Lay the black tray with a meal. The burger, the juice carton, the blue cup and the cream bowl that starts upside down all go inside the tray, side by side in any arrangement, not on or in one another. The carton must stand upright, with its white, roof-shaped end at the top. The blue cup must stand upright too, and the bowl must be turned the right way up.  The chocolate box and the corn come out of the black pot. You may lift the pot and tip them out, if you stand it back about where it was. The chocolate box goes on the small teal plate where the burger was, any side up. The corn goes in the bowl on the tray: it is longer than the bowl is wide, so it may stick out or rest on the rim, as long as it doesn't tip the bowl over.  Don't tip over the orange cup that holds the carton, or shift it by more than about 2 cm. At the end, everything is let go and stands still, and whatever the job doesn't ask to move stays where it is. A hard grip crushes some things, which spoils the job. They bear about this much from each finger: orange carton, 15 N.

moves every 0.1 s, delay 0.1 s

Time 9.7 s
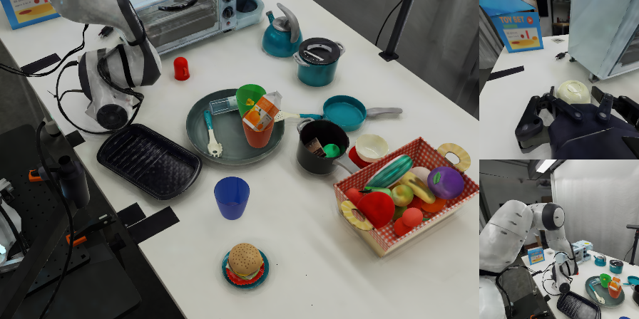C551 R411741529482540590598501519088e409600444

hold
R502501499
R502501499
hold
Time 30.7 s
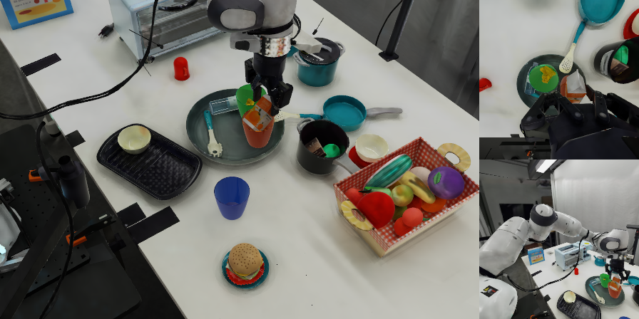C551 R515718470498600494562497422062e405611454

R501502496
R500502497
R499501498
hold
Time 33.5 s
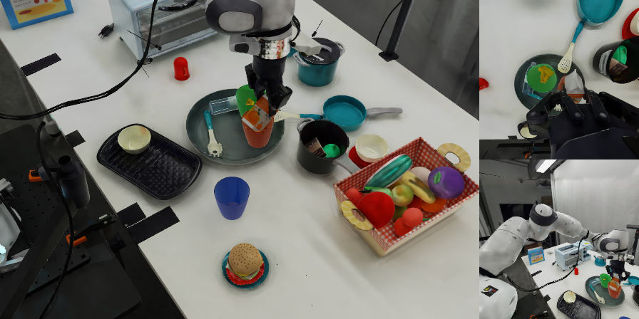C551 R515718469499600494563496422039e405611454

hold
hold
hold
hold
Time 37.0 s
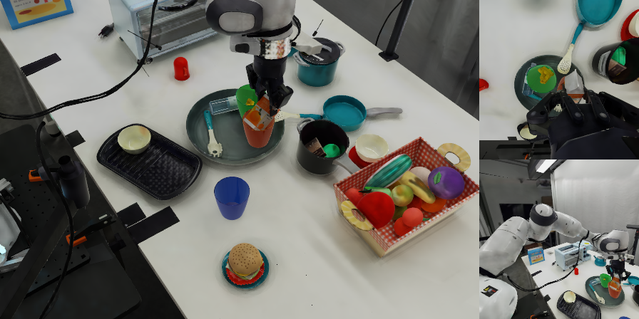C551 R516718469500600495563496422038e405611454

hold
R500484500
R500469500
R494456498504498499500
R486447498508496498500
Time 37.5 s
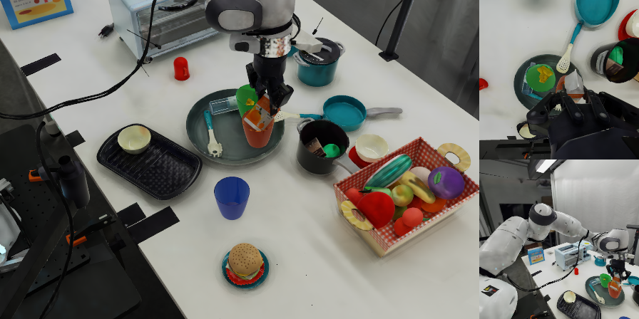C551 R516716468501600494563495422038e403609454

R471453493514492497500
R460462489519489495500
R462475491518491496500
R457484491520490495500
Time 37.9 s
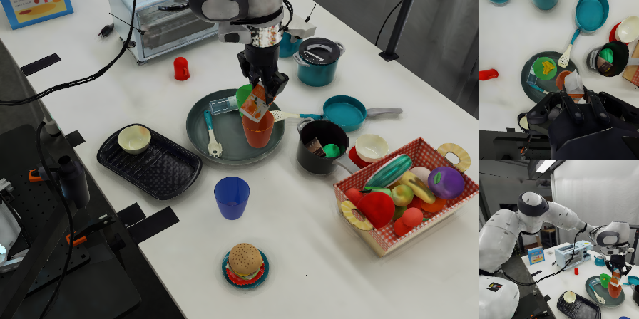C551 R509704464506600505569500427038e395596448

R456486491521490493500
R464487493518491494500
R461486492519491493500
R461485492521490491500e489450423
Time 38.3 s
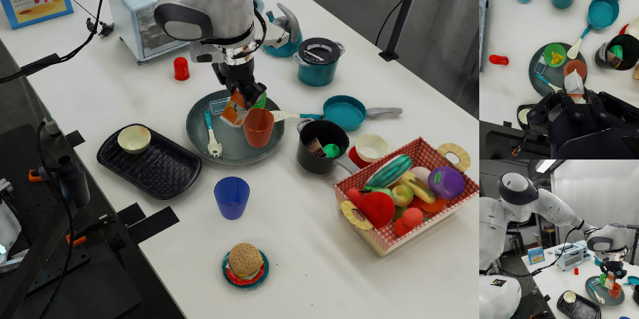C551 R498704460509598519576506435038e389583437

R469485494519492491500e494458428
R466485493521492491500
R465485493523491490500
R473484496521492490500
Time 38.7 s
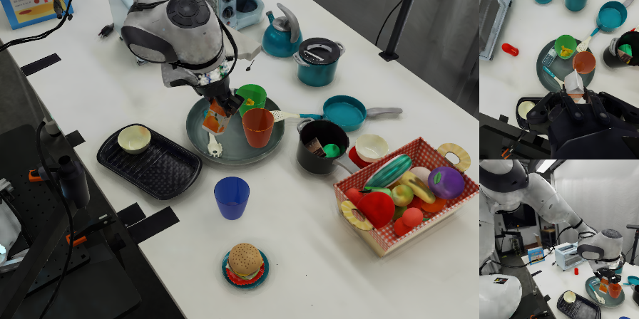C551 R486705455514593534582508443038e387574421

R471486494521492489500
R472487492522492487500
R480487492519494488500
R480489489519495487500
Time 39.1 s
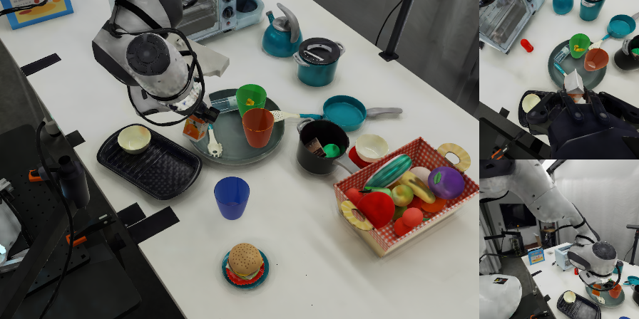C551 R473707452517585551588510453038e387569405

R481491488520495485500
R488490489517496486500
R490494488517496486500
R496495490517497486500
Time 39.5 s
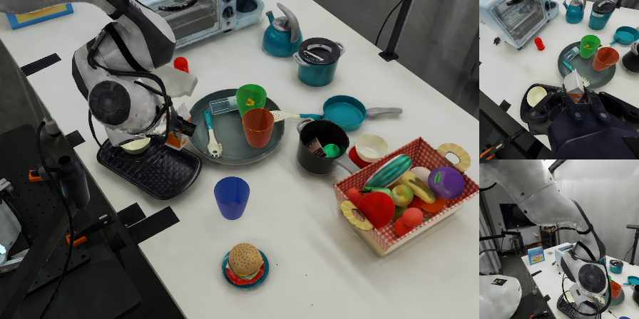C551 R462710449520575563592508462038e388567394

R500496490516498486500
R505497490513500488500
R513499490509501490500
R519502491506502491500
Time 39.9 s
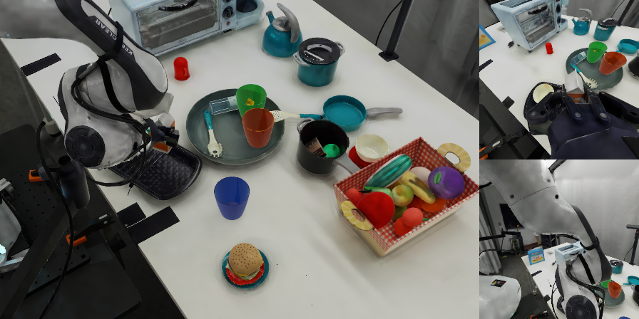C551 R455712448522563574594506467038e389567393

R523504491503503492500
R525506489502503493500
R526506489501503494500
R526505489501503494500e510511542
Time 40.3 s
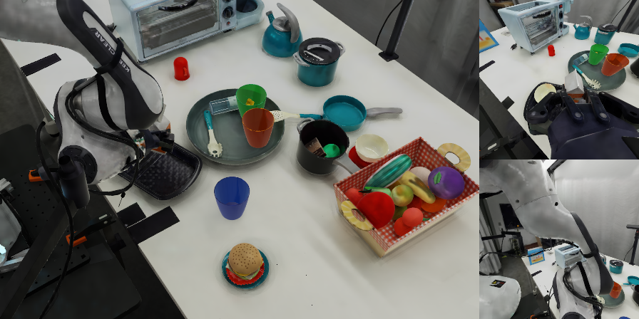C551 R453714448523559577595505468038e390569402

R526505490500503494500e511511536
R526502491501503494500
R526499492501503494500
R527496493501503494500
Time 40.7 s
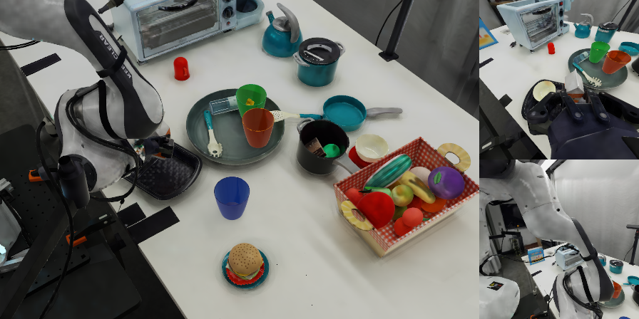C551 R453718447523559577595504468038e391571410

R527494494501503495500
R527492494501503495500
R527491495501503495500
R525492495501503495500
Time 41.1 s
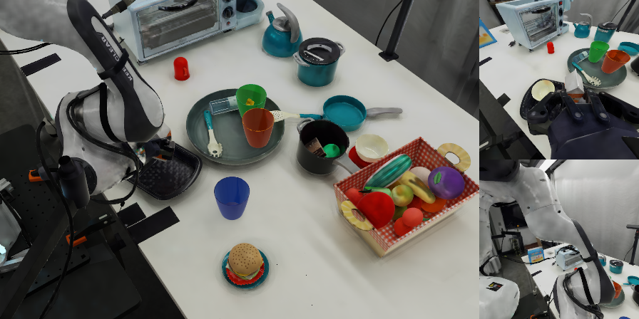C551 R455718446524559577595503468038e392571412

R518494497500502497500
R510498498
R503500500
hold
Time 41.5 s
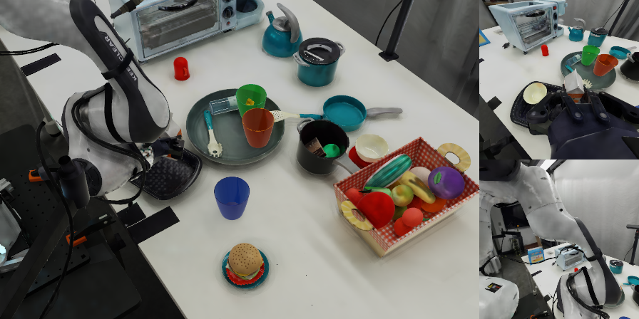C551 R460716445528557577594500466038e392572413

R498501501
R498500501
R498500501
R498500501
R498500501
R498500501
R498500501
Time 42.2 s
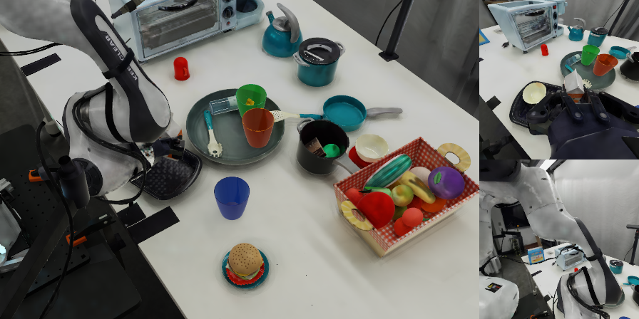C551 R460716445528557577594500466038e392572413

hold
hold
hold
hold
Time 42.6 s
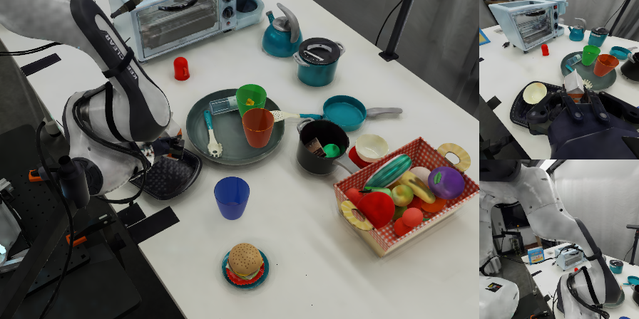C551 R460716445528558577594500466038e392572413

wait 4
R501509500
R501517500
R501524500
R500525498
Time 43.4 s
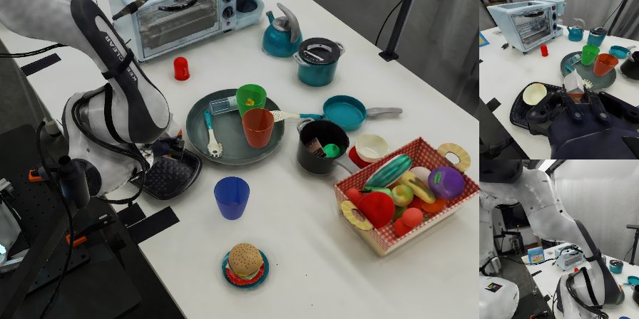C551 R460717446529556577593501464038e393573417

R502526496
R504522497
R505519498
R505514498
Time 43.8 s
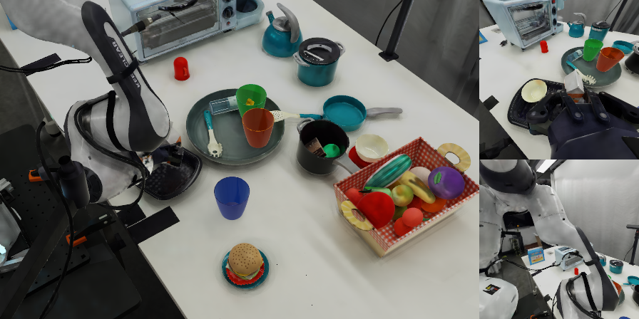C551 R459723446528558577593502464038e396577424

R504513499500498498500
R504513499500498498500
R504514499e516514511
R503515499500498498500e517514510
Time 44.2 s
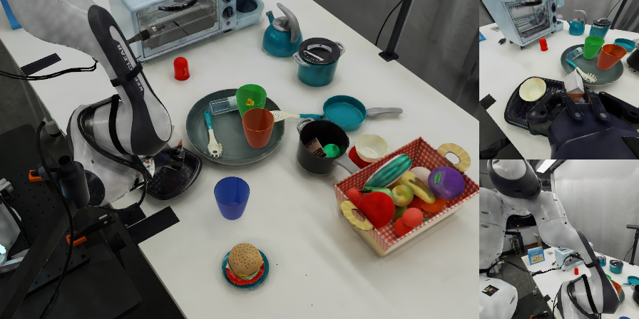C551 R459725446528558576593502464038e398580428

R503512499500498498500
R503508499500498498500
R503506499500498498500
R502505500500498497500
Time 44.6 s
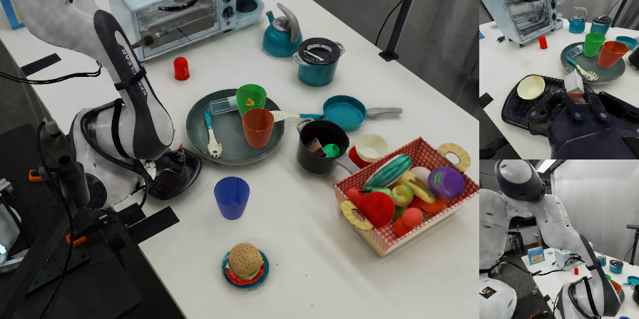C551 R460727445528558576593502464038e400582430

R502505500501498498500
R502505500501498498500
R502504499
R501504499
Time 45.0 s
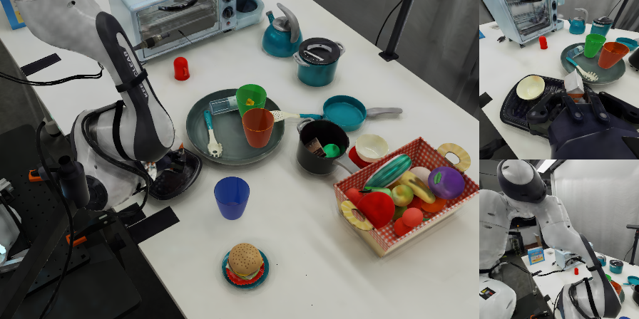C551 R460728445528557577594501465038e401583430

R500502500
hold
hold
hold
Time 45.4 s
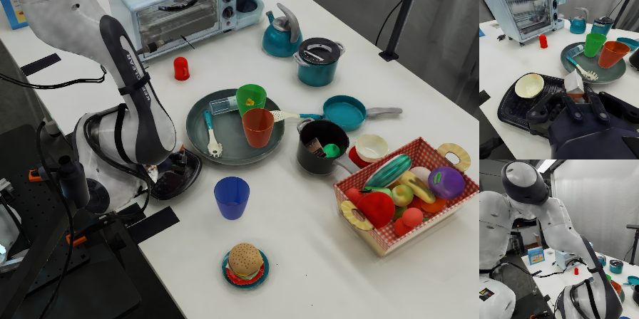C551 R460729445528557577594500466038e402584431

hold
R500499500500500500518
R500499500500500500518
R500499500500500500514
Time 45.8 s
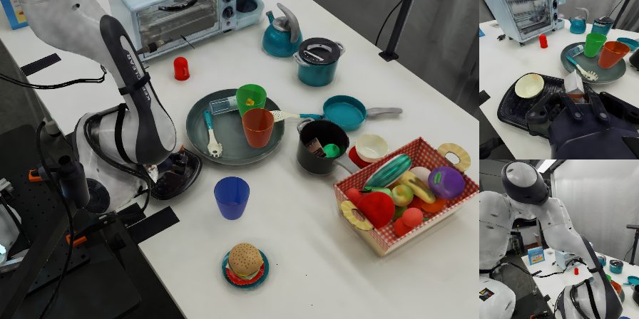C551 R460729445528557577594500466051e402584431

R500499500500500500505
hold
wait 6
R497489494
R495479488
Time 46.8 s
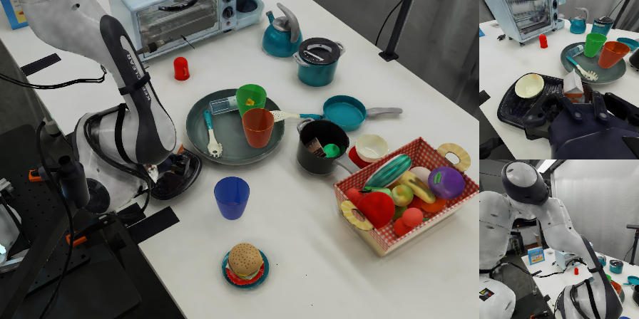C551 R461729445528557577594500466056e401583430

R491470482
R487464481
R484461482
R483460484502502501500
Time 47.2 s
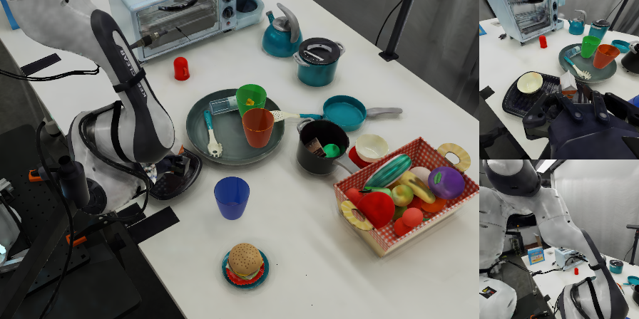C551 R460722438528559576594498467056e397577420

R485469492503502502500
R487478501505501502500
R489487506505501502500
R491495505
